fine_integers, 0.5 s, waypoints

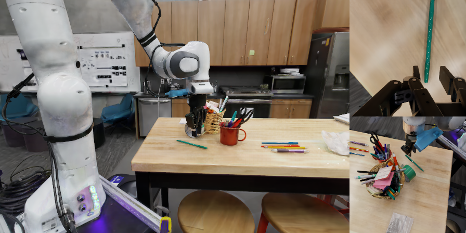R 403 -164 66, 0 0 -100, 100 3 0, 35. Camera -191 -515 323, 76 59 -26, 61 -79 -1
40321,-16413,6649,21912,22509,-61,3453

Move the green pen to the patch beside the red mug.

41018,-16251,1540,21983,22455,82,3400
